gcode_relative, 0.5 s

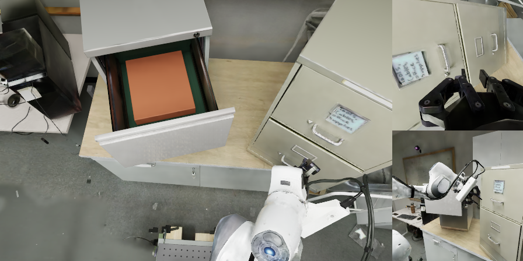R 395 -338 554, 64 -44 -63, -41 50 -76, 35. Camera 196 -58 1299, 36 3 -93, 6 -100 -1

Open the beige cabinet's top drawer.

G91 G1 X5.9 Y-22.2 Z12.7 A-6.3 B-2.1 C4.0 S35.5
